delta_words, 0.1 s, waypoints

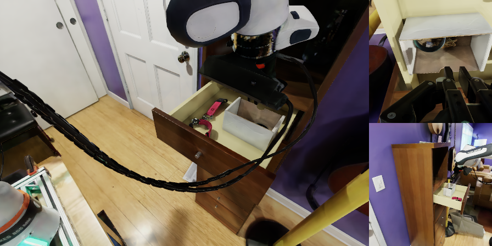R 172 285 380, 27 93 25, -69 0 73, 16. Camera 318, -2 70 72, 100 3 0

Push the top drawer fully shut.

R left 20 near 20 tipaway 0 open 1
